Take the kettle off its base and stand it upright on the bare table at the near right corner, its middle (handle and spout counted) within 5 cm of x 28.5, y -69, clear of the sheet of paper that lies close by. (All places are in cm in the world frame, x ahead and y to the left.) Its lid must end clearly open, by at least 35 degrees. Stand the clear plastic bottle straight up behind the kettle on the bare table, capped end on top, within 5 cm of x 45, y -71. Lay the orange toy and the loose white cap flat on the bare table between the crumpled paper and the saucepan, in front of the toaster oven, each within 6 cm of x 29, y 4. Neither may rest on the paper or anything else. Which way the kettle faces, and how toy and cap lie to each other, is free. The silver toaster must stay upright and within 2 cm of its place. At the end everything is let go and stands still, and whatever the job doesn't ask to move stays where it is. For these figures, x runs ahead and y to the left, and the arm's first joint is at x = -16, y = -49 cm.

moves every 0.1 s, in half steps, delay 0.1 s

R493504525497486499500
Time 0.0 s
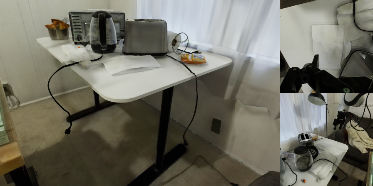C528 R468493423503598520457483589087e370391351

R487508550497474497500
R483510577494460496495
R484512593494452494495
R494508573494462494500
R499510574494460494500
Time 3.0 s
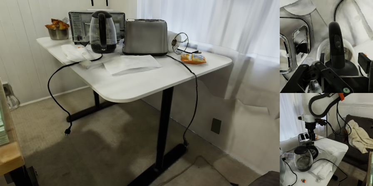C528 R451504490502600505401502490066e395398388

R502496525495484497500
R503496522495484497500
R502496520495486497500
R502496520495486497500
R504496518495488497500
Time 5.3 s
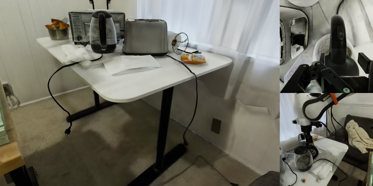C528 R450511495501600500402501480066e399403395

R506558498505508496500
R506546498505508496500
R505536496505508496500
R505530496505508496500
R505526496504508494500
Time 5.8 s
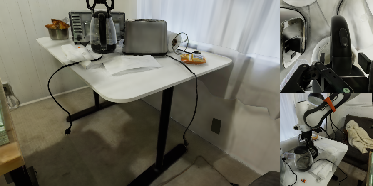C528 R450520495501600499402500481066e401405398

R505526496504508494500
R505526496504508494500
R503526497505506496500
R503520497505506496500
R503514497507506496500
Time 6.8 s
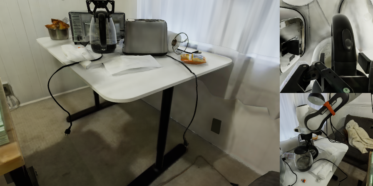C528 R451524496501600500402501482066e402407399

R498500492503504497460
R496494493501502497460
R497490499501502497460
R499492503501500497460
R499494504499500498462
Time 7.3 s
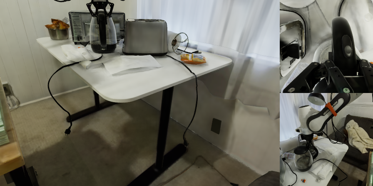C528 R450525494502600502401503484038e401406398

R502494506500500500462
R502494506500500500462
R501496504
R501496504
R501496504
R501496504
R501496504
R501496504
R501496504
R501496504
R501496504
R503496503
R503496503
R503498501
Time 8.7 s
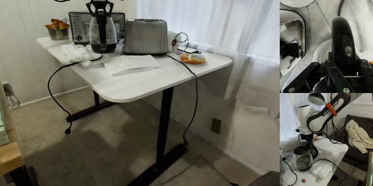C528 R450525495503600502401503484038e401406398

hold
hold
hold
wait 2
R499474498
R499448498
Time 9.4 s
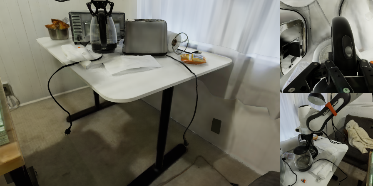C528 R451524495503600502401503484038e401405397

R497416484
R494390468502502499490
R486406437502506499490
R480434412503508501490
R475466390503512503490
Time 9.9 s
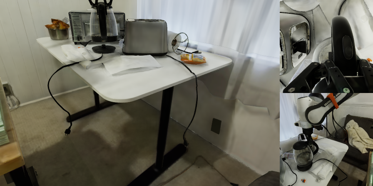C528 R452510491504600501401504486038e398402393

R474490406501508504490
R472500402503508501490
R472498402504510501490
R472496395506510500490
R478492419508508499490
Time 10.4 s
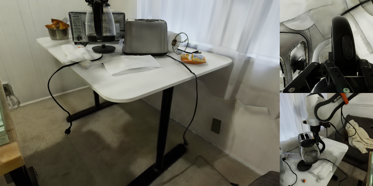C528 R449510477502600497400502491038e393397384

R481490416510510497490
R482490413510510497490
R481492403510512497490
R483492421510510497490
R488492418510510497490
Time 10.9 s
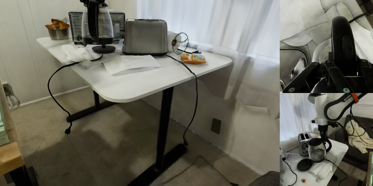C528 R448510462502600497400502497038e387393374

R493492414511510496490
R496494404511512496490
R496494423511508496490
R502494422510508497490
R508494420510508497490
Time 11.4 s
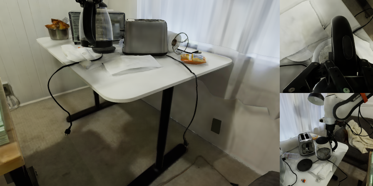C528 R448510446502600497400502506038e381391365

R515494411510508497490
R513494429510506497490
R518494427511504494490
R522494426511506494490
R529496415509506495490
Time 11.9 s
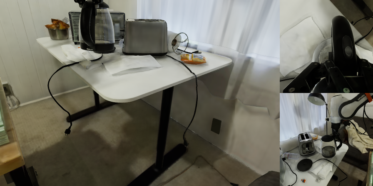C528 R451510434501600497401501513038e377390359

R524496431508504493490
R532496431508504493490
R538496429508504491490
R546496422506504492490
R539496437506502492490
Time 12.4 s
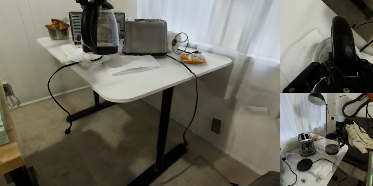C528 R457510421500600498402500520038e375390355

R542496434504502492490
R545496431503502491490
R553498422503504491490
R541496438503502491490
R544498435506502492490
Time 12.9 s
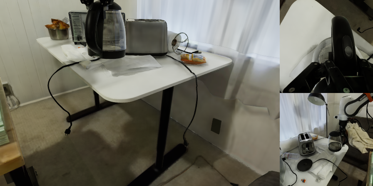C528 R466511407500600499404500527038e375390353

R546498435504502492490
R556498425503504491490
R546498441503502491490
R551498437501502491490
R555500436502504493490
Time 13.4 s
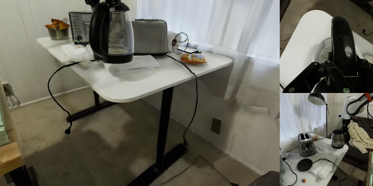C528 R471511397500600500405500532038e376390352

R565502427502504493490
R557500442499502492490
R559516443499502492490
R560532445499502492490
R559542443500502494490
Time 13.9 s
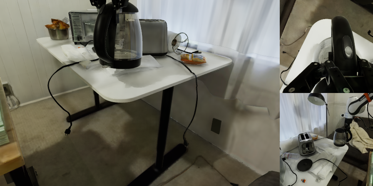C528 R478512385501600500407501538038e378390352

R550536454
R540542468
R531542486500496494490
R524542496502496493490
R519540500503496495490
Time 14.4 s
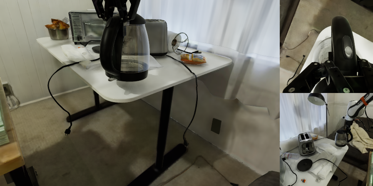C528 R483520378501600499408501540038e385391355

R516534499504496494490
R515528499504496494490
R513522500504496494490
R511520501504496494490
R511520501504496494490
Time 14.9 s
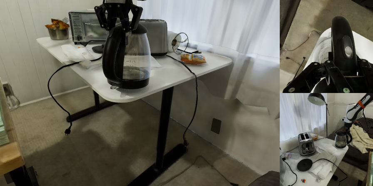C528 R485526378501600497409502540038e390392358

R511520501506496494490
R509514501506496494490
R509510501506496494490
R506504500504496494490
R504502501504496494490
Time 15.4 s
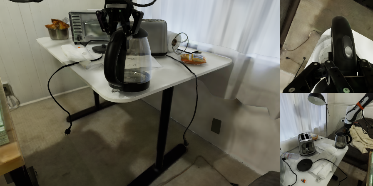C528 R485528377501600498409502540038e392392360

R504502501504496494490
R504502501504496494490
R503502501505496496518
R500502500503498497518
R497502499501498497518
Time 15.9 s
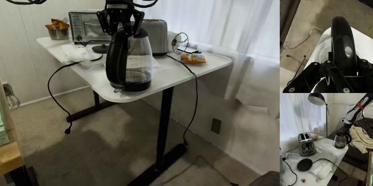C528 R487528378503600499408503539041e392392360

R494502500500500500512
R485508501
R483510499
R485510499
R489508499
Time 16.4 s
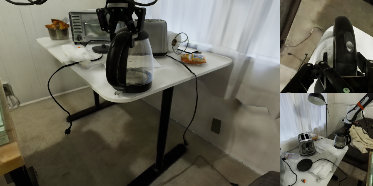C528 R487528378504600500408504539056e392392359

R494504500
hold
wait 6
R497476490510500497500
R493452483520500496500
R484428471531500492500
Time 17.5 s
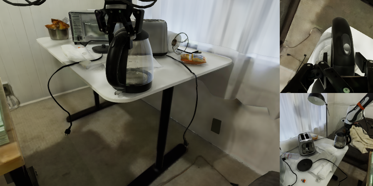C528 R486528377504600501408503539056e390392358

R475414462539498490500
R463426451542496488500
R456444447544496488500
R460468467532496490500
R470484485521496493500
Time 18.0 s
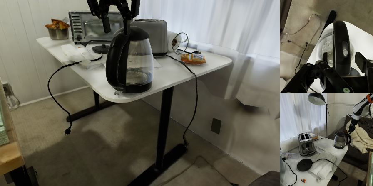C528 R484516368510597521409501541056e378391349

R480494504511496496500
R489498512506496498500
R495502510504496501460
R498502507504496499460
R500502506504496499460
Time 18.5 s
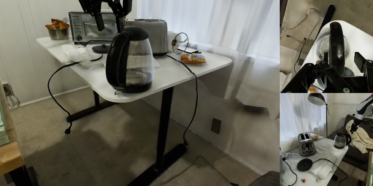C528 R481514367512596527408500540049e372391344

R499500504502498499460
R501500502502500499465
R502500499502500499474
R502500499502500499483
R502498499500500500492
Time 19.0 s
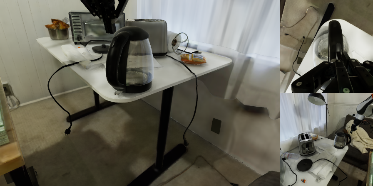C528 R481515368512595528408500539004e373391344

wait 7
R503508501
R503518503
R504526505
R504534505
R508542504
R509546501
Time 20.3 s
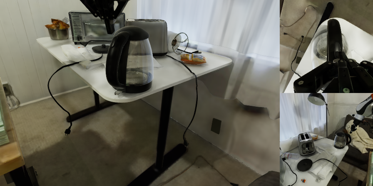C528 R481516369511595529408499538000e374391344

R510540497
R508530493
R499504484497500497514
R492480475499500496512
R483456466499500496525
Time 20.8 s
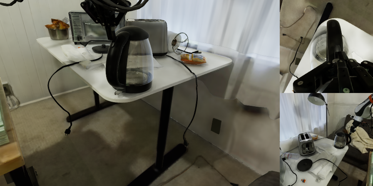C528 R481519370511595529408499538011e375391345

R470436459499500498516
R459424459500502500530
R455416460500504500522
R463440470497504499514
R473464481497504499505
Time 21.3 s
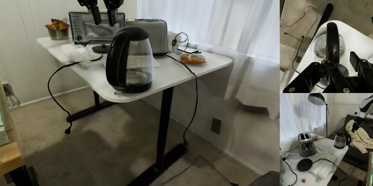C528 R477507364512595530407499538043e365393341

R480490490
R483504493
R487510492495502504500
R488510489495502504500
R491506490495502504500
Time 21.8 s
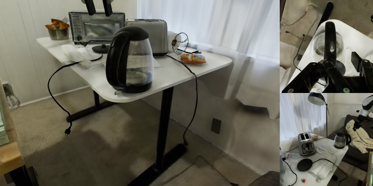C528 R476505364513594530408500538043e359394339

R493504492
R499502496
hold
hold
hold
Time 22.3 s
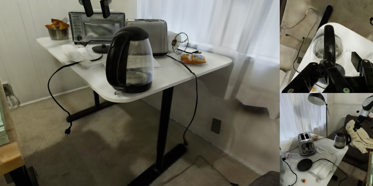C528 R475505362512595528408500539043e359394340

R508510506500500500488
R514522512500500500488
R525536519500500500476
R534546527499500498485
R545554534501500497471
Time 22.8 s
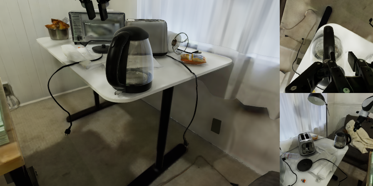C528 R475507363511596528408499539026e361393341

R547554535503500497480
R542544526503500497488
R538528513503500497495
R533514504
R532504500504498494500
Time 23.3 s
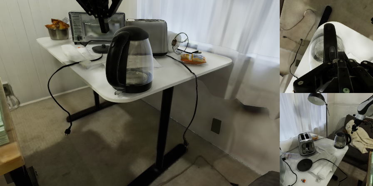C528 R478515368509596527408498539000e370392343

R530500501504498492500
R528500502504498492500
R527500504504498492500
R522502503
R515502501
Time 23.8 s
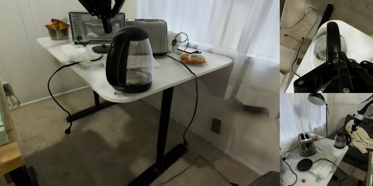C528 R480515368511595528408499539000e372392343

R508502499
R504510501
R501518504
R499516504
R497520505
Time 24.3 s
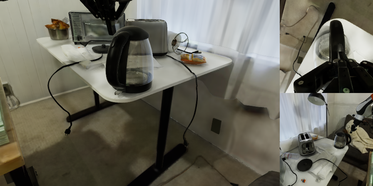C528 R482516368512595529408500539000e374391344

R497520505
R497518505
R496520506
R496520506
R496520506
